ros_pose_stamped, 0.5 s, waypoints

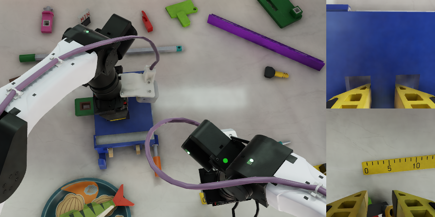R 177 -145 91, 14 0 -99, 14 -99 2, 24. L 370 60 41, -3 -17 -99, -99 -10 5, 21. Camera 3 2 859, 40 -5 -91, -3 -100 4
right_pose: {position: {x: 0.1767, y: -0.1451, z: 0.0913}, orientation: {x: 0.995, y: 0.069, z: 0.068, w: 0.007}}
right_gripper: {position: 0.0244}
left_pose: {position: {x: 0.3698, y: 0.0596, z: 0.0408}, orientation: {x: 0.739, y: -0.668, z: 0.045, w: 0.071}}
left_gripper: {position: 0.0213}

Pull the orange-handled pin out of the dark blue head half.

right_pose: {position: {x: 0.2302, y: -0.0683, z: 0.0765}, orientation: {x: 0.987, y: 0.052, z: 0.152, w: -0.001}}
right_gripper: {position: 0.0237}
left_pose: {position: {x: 0.3822, y: 0.0615, z: 0.0418}, orientation: {x: 0.738, y: -0.670, z: 0.058, w: 0.054}}
left_gripper: {position: 0.0000}
